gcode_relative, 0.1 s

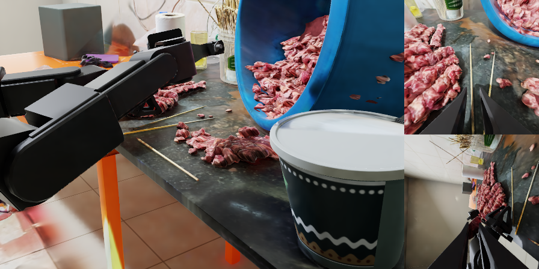R 522 55 187, 36 92 -16, 10 -21 -97, 17. L 545 152 40, 82 11 -56, 13 -99 0, 23. Camera 69 -748 389, 52 76 -38, 82 -57 0

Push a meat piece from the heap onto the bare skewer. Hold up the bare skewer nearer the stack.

T1 G91 G1 X0.0 Y0.0 Z0.0 A0.0 B0.0 C0.0 S2.2
T2 G91 G1 X0.0 Y0.0 Z0.0 A0.0 B-0.1 C-0.1 S23.2
